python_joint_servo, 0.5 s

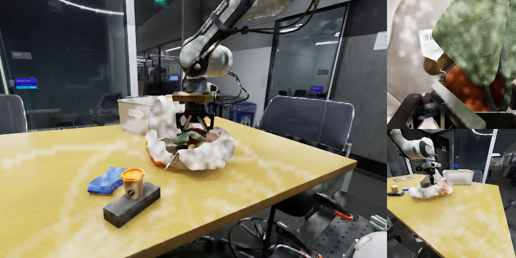R joints 22 20 -10 -114 3 131 55, 575 131 72, -6 -1 -100, 70 71 -5, 66. Camera 29 545 296, 78 -57 -26, -59 -81 4
arm.servo_j([0.388, 0.352, -0.174, -1.987, 0.053, 2.280, 0.960])
arm.gripper.move(0.066)

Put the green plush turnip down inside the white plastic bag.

arm.servo_j([0.366, 0.384, -0.161, -1.965, 0.091, 2.299, 0.918])
arm.gripper.move(0.083)
